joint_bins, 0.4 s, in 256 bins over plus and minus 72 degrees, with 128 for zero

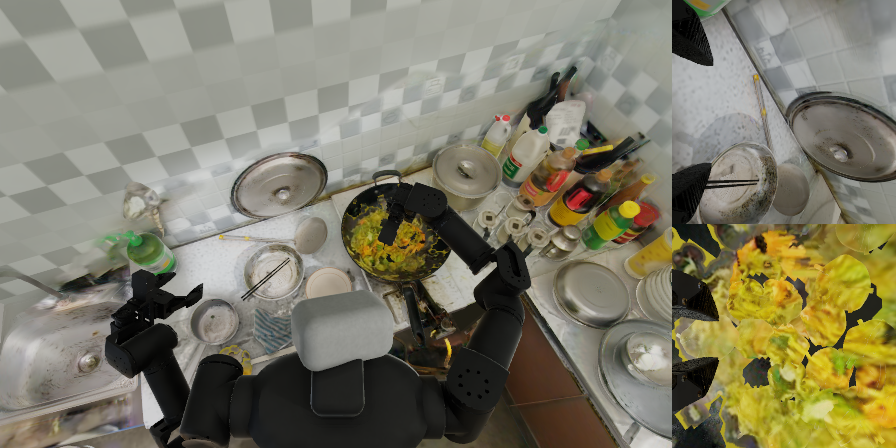R joints -73 -36 70 -76 42 -25 79, 608 -218 209, 35 -14 -93, 44 90 3, 35. L joints 13 15 46 -132 -17 55 -80, 372 449 233, 76 -30 -58, -36 -93 1, 92. Camera -44 3 1290, 50 0 -87, 0 -100 0

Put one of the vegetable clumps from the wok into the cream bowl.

132 132 118 95 117 172 159 92 128 128 128 128 128 128 128 255
